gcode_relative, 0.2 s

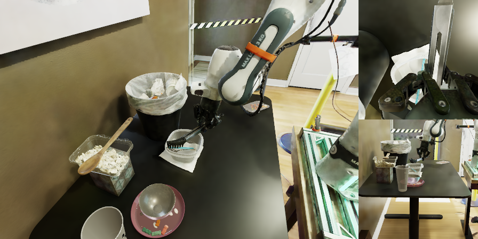R 503 -35 135, 20 6 -98, -88 44 -15, 29. Camera 345 556 642, 33 -73 -60, -92 -38 -4

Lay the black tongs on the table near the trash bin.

G91 G1 X-23.8 Y-16.1 Z-0.3 A0.9 B0.4 C-1.5 S0.0
